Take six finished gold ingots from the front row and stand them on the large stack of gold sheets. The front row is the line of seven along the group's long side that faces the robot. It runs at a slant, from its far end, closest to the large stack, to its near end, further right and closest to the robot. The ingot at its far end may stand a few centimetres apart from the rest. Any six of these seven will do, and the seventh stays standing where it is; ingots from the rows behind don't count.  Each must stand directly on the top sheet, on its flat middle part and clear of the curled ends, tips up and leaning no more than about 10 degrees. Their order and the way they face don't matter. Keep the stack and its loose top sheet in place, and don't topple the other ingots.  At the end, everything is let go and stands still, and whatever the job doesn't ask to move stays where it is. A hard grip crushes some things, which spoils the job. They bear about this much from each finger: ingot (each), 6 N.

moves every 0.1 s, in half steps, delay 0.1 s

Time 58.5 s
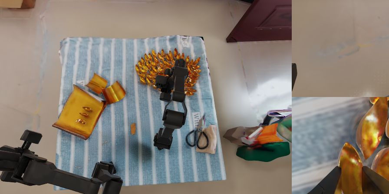C574 R525756335466594503521504598015 L369694252428565527536500593086

R493472493
R495476494
R491478493
R487478489
R485478488
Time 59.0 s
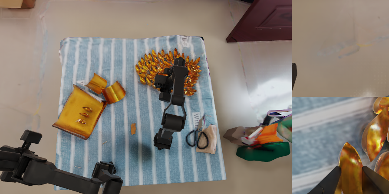C574 R523750333466594503521504598015 L369694252429565527536500593086

R486478485
R484478486
R489484491
R496492496
hold
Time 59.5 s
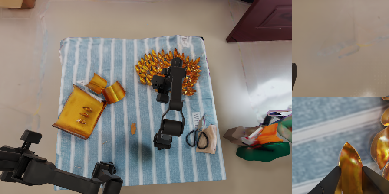C574 R520745331466594503521505598015 L369694252429565527536500593086

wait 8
R496500502
R487500507498500500500
R476498517496500498500
R463496526496502496500
R447496530495502494500
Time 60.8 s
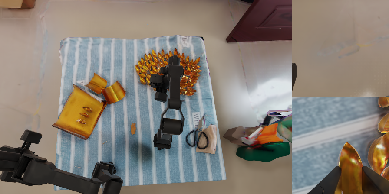C574 R517745333466594502521505598015 L369694252428565527536500593086

R429498534497502492500
R415498535497502492500
R401496535497504492500
R386494528497506492500
R370494522499506492500
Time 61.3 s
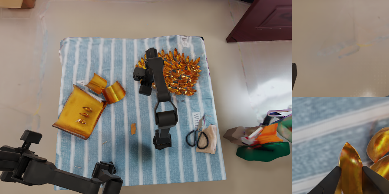C574 R497744341474596500523507597015 L369694252429565527536500593086

R356496510501506494500
R345498499502506496500
R339498483504506498500
R335498466504506500500
R333498448504508502500
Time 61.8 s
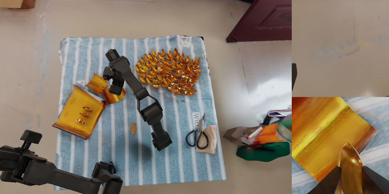C574 R459743341479598503528503596015 L369694252429565527536500593086

R340500433502508502500
R346500420502508504500
R358500411503506506500
R373502403503506508500
R387502402503506508500
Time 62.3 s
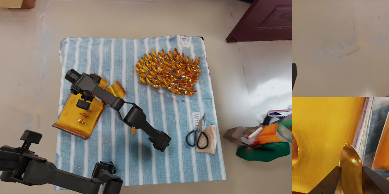C574 R422744322478597508533500594015 L369694252429565527536500593086

R403502404501506506500
R422502416499506506500
R442502428499504506500
R458502444
R476502468
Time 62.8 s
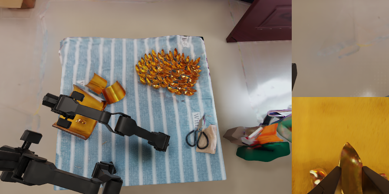C574 R401744300473596510537501593015 L369694252429565527536500593086

R491502489
hold
hold
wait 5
R492508499
R482514500
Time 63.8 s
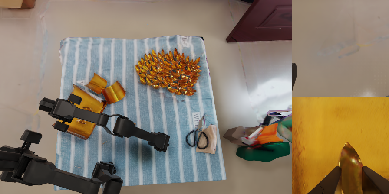C574 R399744298473596510537501593015 L369694252429565527536500593086

R480520500
R479520496
R479520496
R482522498
R484522498
